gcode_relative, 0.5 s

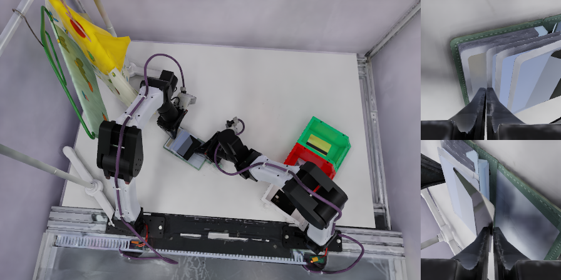R 279 112 29, 38 71 -59, -28 -52 -80, 3. L 331 205 28, -17 -27 -95, -46 -83 32, 0. Camera 44 49 966, 28 2 -96, 7 -100 0

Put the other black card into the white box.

T1 G91 G1 X0.0 Y-0.5 Z-0.3 A0.2 B0.2 C0.2 S18.6
